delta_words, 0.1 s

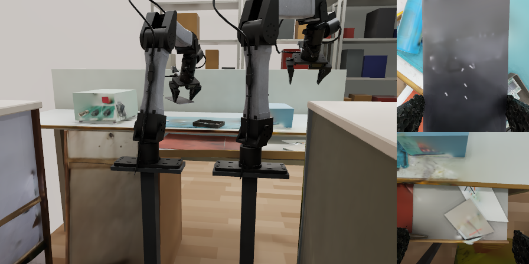R 374 45 1062, 4 88 48, 99 2 -12, 94. L -66 131 1270, -18 90 40, 87 -5 50, 76. Camera 300, 0 21 98, 100 0 0

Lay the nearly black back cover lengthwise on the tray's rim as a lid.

R right 0 L right 20 down 11 near 19 tipnear 4 ccw 12 tipleft 1 close 4
